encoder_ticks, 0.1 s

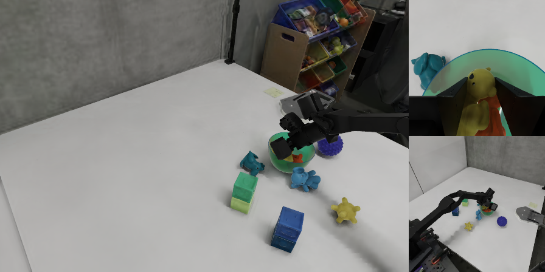R joints -16 163 129 -21 -11 -9, 628 -149 63, 59 2 -80, -5 -100 -6, 37. Camera 299 490 675, 57 -51 -65, -65 -76 2
1863,3904,3520,1808,1926,1945,37

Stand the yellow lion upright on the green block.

1860,3854,3476,1808,1930,1945,33
